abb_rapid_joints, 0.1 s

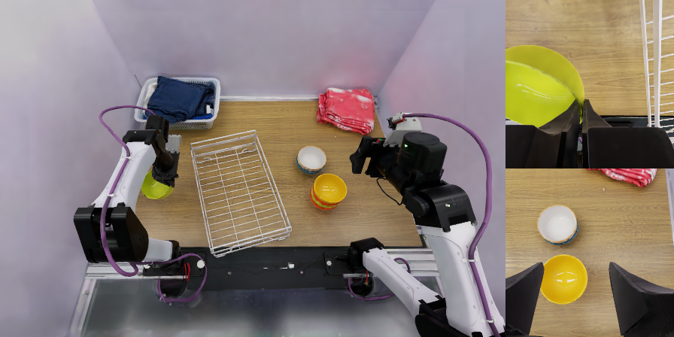R joints 12 45 68 -51 9 7, 237 -277 304, 88 3 -47, 1 -100 -4, 71. L joints 0 82 70 -67 -1 2, 245 314 131, 17 2 -99, -3 -100 -2, 5. Camera -112 45 855, 49 -1 -87, -1 -100 0
T_ROB_R: MoveAbsJ [12.0,45.4,67.8,-50.6,9.2,7.0], vmax, fine, tool0;
T_ROB_R: g_MoveTo 70.7;
T_ROB_L: MoveAbsJ [0.4,82.5,69.6,-66.9,-0.9,2.3], vmax, fine, tool0;
T_ROB_L: g_MoveTo 4.6;

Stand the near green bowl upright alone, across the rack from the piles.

T_ROB_R: MoveAbsJ [12.3,44.8,66.8,-50.8,10.4,5.5], vmax, fine, tool0;
T_ROB_R: g_MoveTo 70.8;
T_ROB_L: MoveAbsJ [1.7,87.3,67.4,-65.6,-6.6,-1.8], vmax, fine, tool0;
T_ROB_L: g_MoveTo 0.0;
